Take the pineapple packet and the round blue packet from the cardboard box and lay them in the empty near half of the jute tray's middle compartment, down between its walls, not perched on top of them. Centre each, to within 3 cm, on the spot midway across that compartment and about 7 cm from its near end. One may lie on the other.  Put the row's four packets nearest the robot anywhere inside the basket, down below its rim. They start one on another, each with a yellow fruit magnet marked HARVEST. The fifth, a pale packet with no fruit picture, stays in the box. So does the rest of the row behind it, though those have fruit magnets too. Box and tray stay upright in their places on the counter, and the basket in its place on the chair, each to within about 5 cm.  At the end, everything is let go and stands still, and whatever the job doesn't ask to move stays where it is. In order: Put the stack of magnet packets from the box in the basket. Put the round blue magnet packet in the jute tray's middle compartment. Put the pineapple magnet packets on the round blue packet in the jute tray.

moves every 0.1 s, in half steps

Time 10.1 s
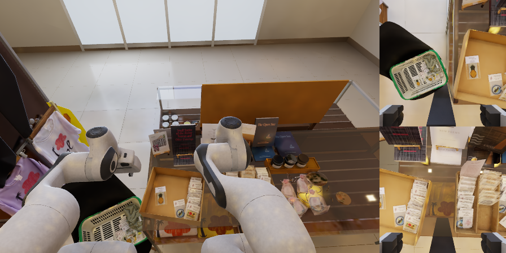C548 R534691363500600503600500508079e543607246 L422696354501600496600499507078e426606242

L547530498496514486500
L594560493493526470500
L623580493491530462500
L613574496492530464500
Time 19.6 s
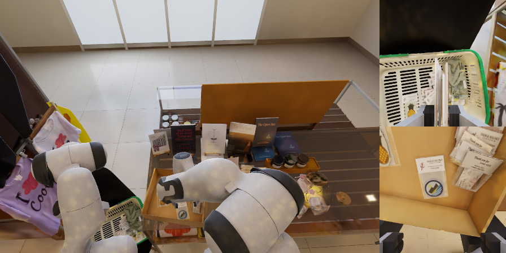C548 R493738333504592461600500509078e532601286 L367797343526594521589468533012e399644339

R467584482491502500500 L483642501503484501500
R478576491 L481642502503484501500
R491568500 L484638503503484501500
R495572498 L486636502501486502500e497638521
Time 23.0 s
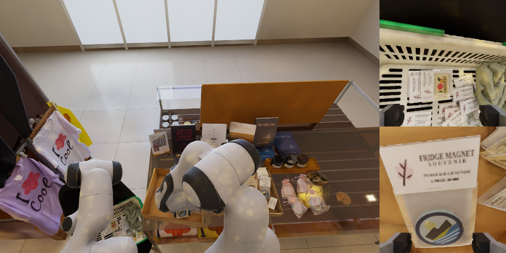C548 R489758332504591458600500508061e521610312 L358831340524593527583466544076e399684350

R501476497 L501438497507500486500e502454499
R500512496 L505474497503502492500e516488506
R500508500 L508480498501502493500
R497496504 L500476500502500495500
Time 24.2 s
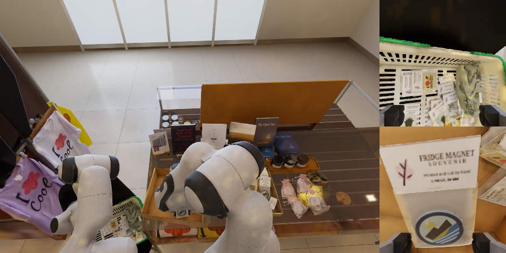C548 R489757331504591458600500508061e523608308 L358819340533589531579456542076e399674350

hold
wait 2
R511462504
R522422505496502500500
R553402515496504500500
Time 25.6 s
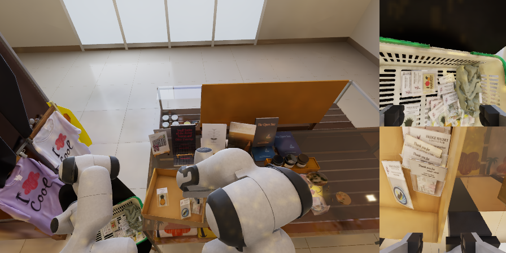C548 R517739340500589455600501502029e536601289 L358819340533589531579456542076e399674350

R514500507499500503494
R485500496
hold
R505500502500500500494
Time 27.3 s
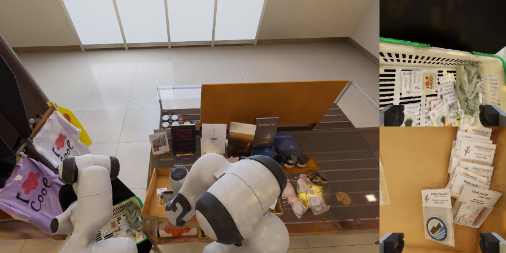C548 R493750342508600497600492501077e528603296 L358819340533589531579456542076e399674350

R491560509508500498500
R497556504
R497548504
R495536503
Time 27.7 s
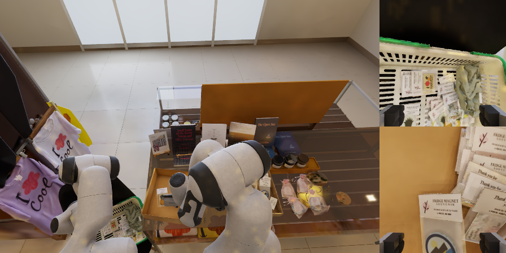C548 R493761343508600499600492501077e525609313 L358819340533589531579456542076e399674350

R496530502
R497516504
R496506502502500504500
R486498502502502508500
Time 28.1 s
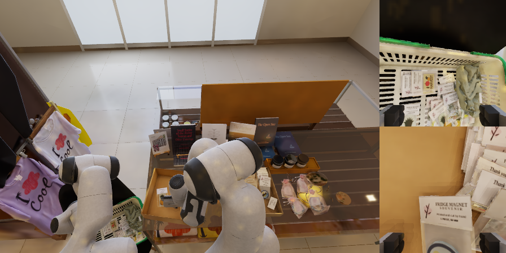C548 R491764343507600500600493501077e522612317 L358819340533589531579456542076e399674350

R478496501501502511500
R473502499501502511500
R470506501501502511500
R470514501500504509500e487518524
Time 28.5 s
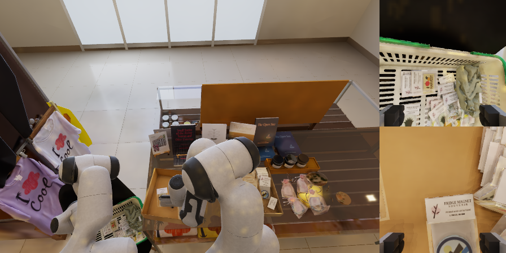C548 R486764343500600500600500499077e521613319 L358819340533589531579456542076e399674350

R470518503499506507500e485520525
R484512503
R495506503
R508488498
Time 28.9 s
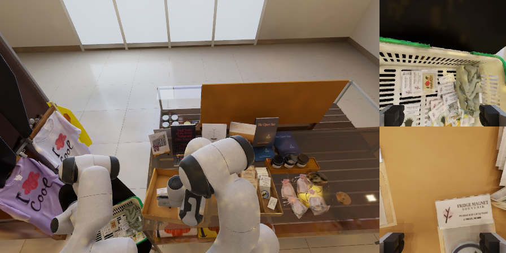C548 R483766344497600499600503497077e519615321 L358819340533589531579456542076e399674350

R512478497
R517462474501510497500
R519454456500520496500
R513464448500522496500
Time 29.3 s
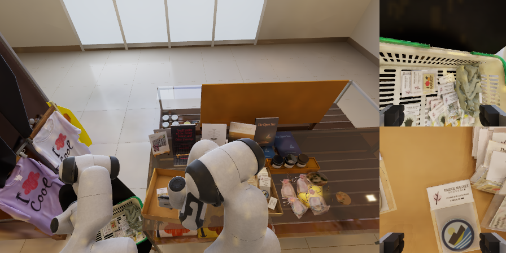C548 R485761339499600500599501490077e523611316 L358819340533589531579456542076e399674350

R514480460499518498500
R508498483500510500500
R502500495
hold
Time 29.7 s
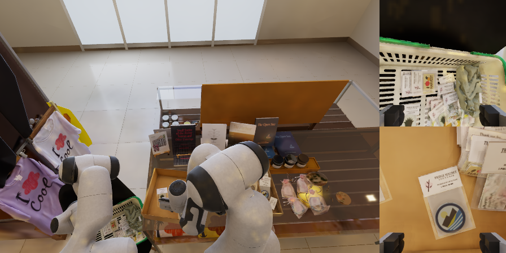C548 R487759334500600500598500482077e525608310 L358819340533589531579456542076e399674350

hold
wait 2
R504498498487492501500
R506498493474484501500
R510498493465478501500e566502528
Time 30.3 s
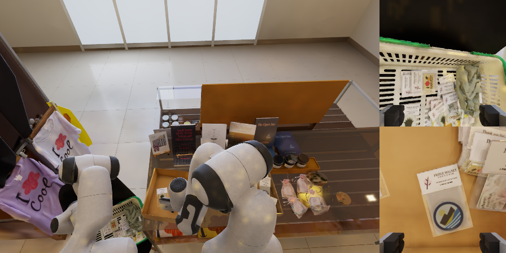C548 R488759334500600492599499487077e529608312 L358819340533589531579456542076e399674350

R507498490461476503500e567508535
R502494490460476503500e564512538
R503494492462478504500
R503496492468480502500
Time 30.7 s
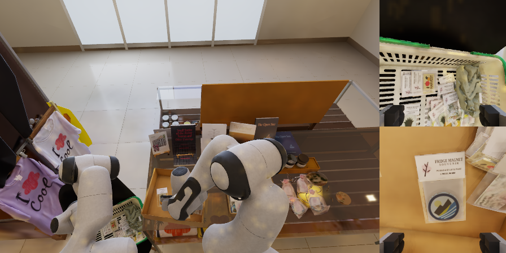C548 R490758332502595468600499504077e540611319 L358819340533589531579456542076e399674350

R502496490470480501500
R498518496481488502500
R498540501493498503500
R497554495
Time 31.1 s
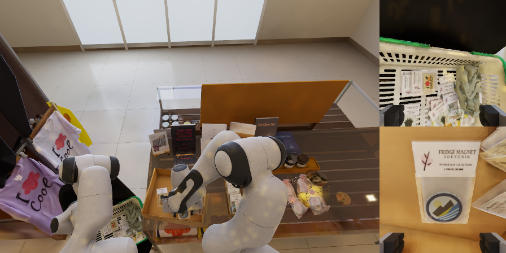C548 R490763331504590457599501511077e543616328 L358819340533589531579456542076e399674350

R498546496
R498526505
R499518503
R498508501500500500496
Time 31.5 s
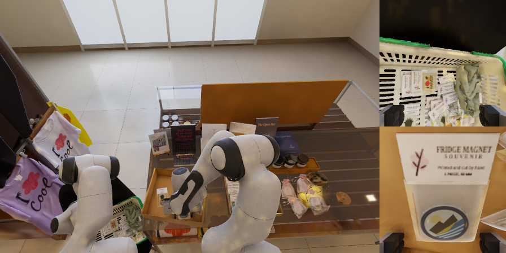C548 R490768331504590458599501511077e541621333 L358819340533589531579456542076e399674350

R498506501
R497502499500500500494
R497500499500500500494
R497500499500500500494
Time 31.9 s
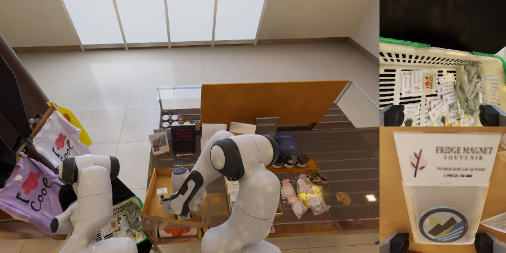C548 R490768331504591458599501511064e541621334 L358819340533589531579456542076e399674350

R497500499500500500494
R500500500500500500494
R500500500500500500495
R500490500500500500495
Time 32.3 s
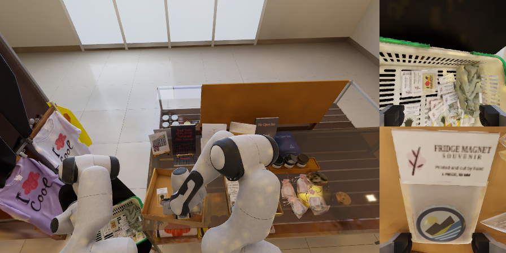C548 R490768331504591458599501511060e541620333 L358819340533589531579456542076e399674350

R500480500500500500507
R502448499
R504422500
R506440499
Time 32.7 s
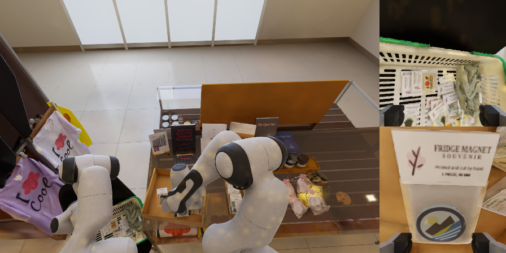C548 R490758332504591458599500511060e543615325 L358819340533589531579456542076e399674350

R505478497
R497504495
R499504498
hold
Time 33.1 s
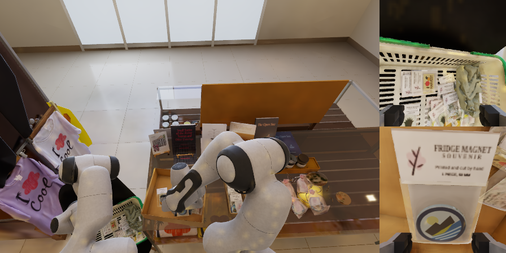C548 R490757331504591458599501511060e543612320 L358819340533589531579456542076e399674350

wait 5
R512460503
R523420507497500499500
R559406517495502498500
R578416521493502499500e574472403
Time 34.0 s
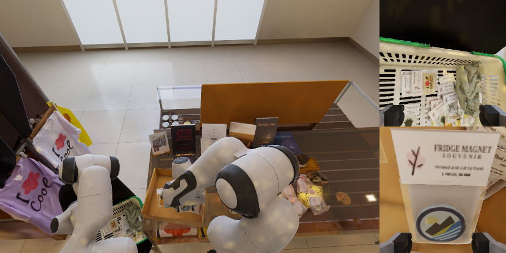C548 R494746333505590458599499511060e543605306 L358819340533589531579456542076e399674350

R615438532492504502500e629496441
R656448550495504503500e652506446
R680456559e643510437
R687466556500502500500e616512432
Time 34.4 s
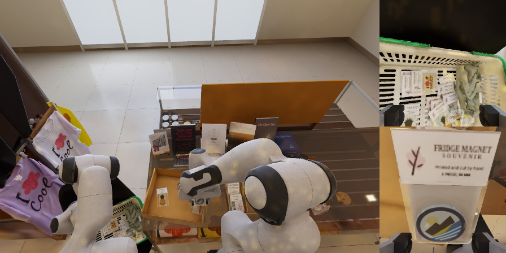C548 R516740340504589454600500509060e559605299 L358819340533589531579456542076e399674350

R681478543498502501500e592512437
R655486529
R617494514498500501500
R612496507
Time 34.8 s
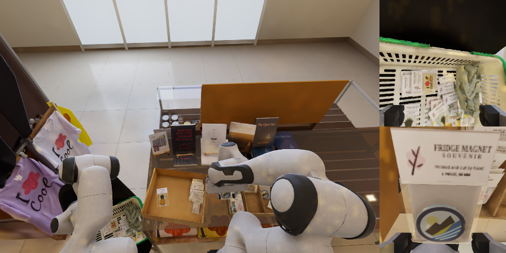C548 R547738345504588453600500508060e572607289 L358819340533589531579456542076e399674350

R621498499496502502500
R625498492
R618500489496502502500
R618500489
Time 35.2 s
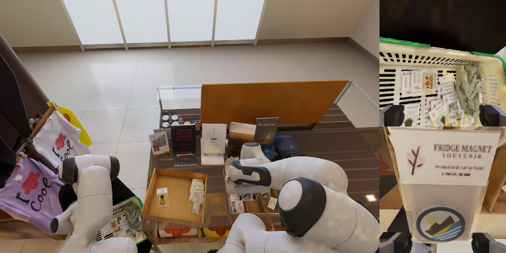C548 R572737343502587451600500506060e574608285 L358819340533589531579456542076e399674350

R592520490488500499500
R547520496488500499500
R527532501484498499500e523518558
R519520502489500501500e533520529
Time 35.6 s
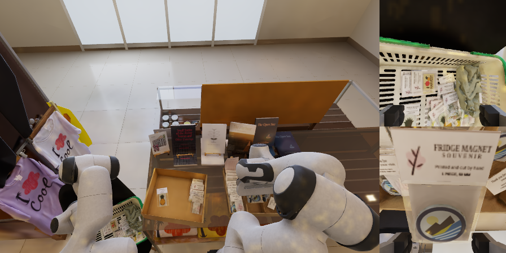C548 R583741341504582443600499506060e576610292 L358819340533589531579456542076e399674350

R520544495481502502500
R503558501474502501500
R495560503478500499500
R502546508489500501500
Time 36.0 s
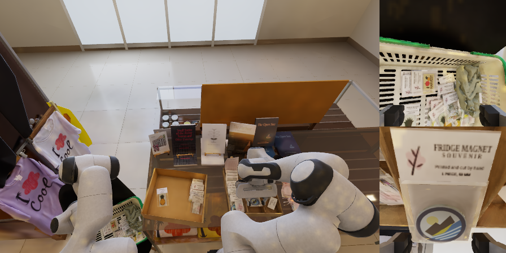C548 R583752341503573432600500505060e590621301 L358819340533589531579456542076e399674350

R509528500
R501528497
R495520503501500502518
R501510502501502502518e499502507
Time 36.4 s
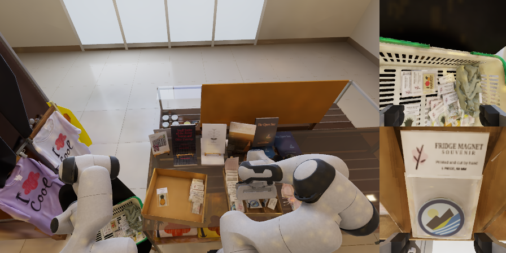C548 R584756341504573432600500506072e593624302 L358819340533589531579456542076e399674350

R501500502500502500513e494496505
hold
hold
hold
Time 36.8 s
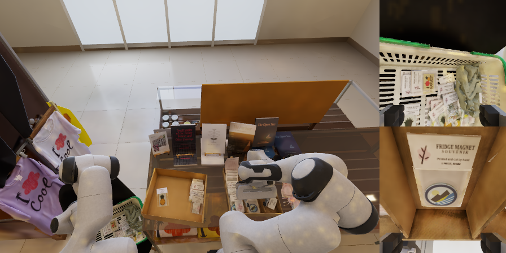C548 R584755341504573432600500505079e592623303 L358819340533589531579456542076e399674350

hold
hold
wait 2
R495462504512498503500
R491420509526498503500
